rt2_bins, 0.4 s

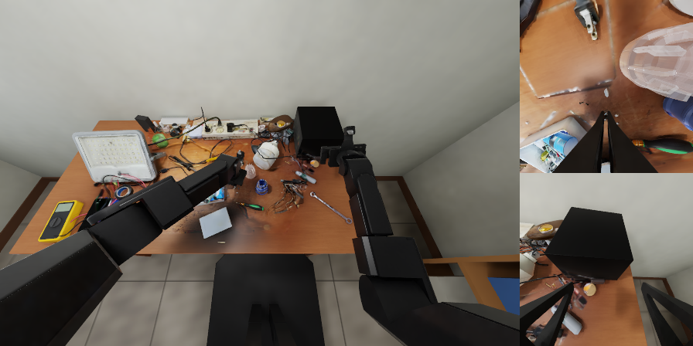R 613 -268 165, 85 -9 -53, -2 -99 13, 99. L 538 133 24, 7 -1 -100, -32 -95 -1, 5. Base. Camera 219 26 668, 50 0 -87, 0 -100 0

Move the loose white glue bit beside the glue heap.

0 128 128 128 128 128 128 2 132 127 121 127 126 128 253 128 128 128
